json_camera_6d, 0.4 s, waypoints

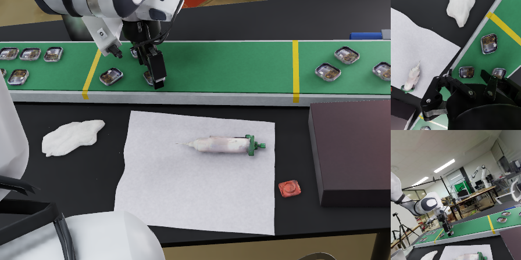R -94 -118 1011, 9 66 74, -42 -65 63, 86. Camera 748, -11 -64 -76
{"arm": {"position": [-0.094, -0.118, 1.011], "rotation": [-0.904, 0.370, -0.215, -0.417, -0.652, 0.633], "gripper": 0.086}}

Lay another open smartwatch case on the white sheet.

{"arm": {"position": [-0.091, -0.120, 1.014], "rotation": [-0.889, 0.403, -0.216, -0.445, -0.653, 0.613], "gripper": 0.086}}
